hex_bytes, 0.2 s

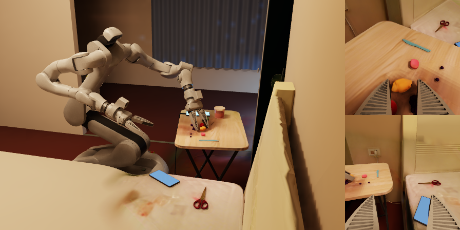R -136 669 1619, 88 36 -32, -34 -1 -94, 119. L 172 735 1807, 30 77 -56, -88 0 -47, 61. Camera 880, 0 34 94, 100 0 0

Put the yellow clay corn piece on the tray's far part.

80080080080080080001A8077D880481380E7FD7CC
